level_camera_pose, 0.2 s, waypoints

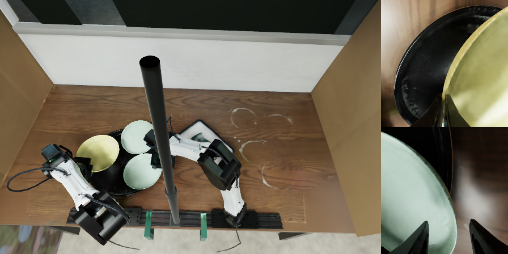R -114 930 379, -22 97 -6, 98 22 -3, 41. L -395 854 329, 4 95 32, 8 -33 94, 3. Camera 987, 2 84 55, 100 -3 0
R471732345478597494598522497041 L401714332504595532508467594003

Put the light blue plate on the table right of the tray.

R473735343480598492598520497040 L401714332504595532507467594000
